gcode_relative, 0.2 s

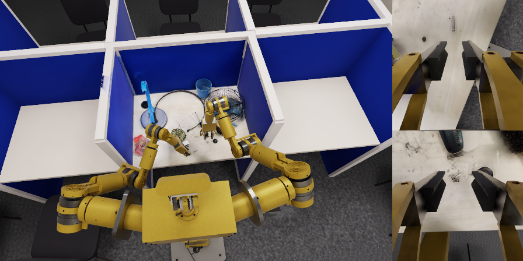R 484 -151 60, 1 -1 -100, 0 -100 1, 36. L 394 -9 63, 11 -29 -95, -93 -38 1, 21. Camera -176 -34 1444, 46 -3 -89, -10 -100 -2

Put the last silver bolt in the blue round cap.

T1 G91 G1 X0.6 Y-0.4 Z0.2 A0.0 B0.0 C0.0 S38.1
T2 G91 G1 X5.0 Y-11.8 Z-3.7 A0.1 B0.1 C0.0 S21.6
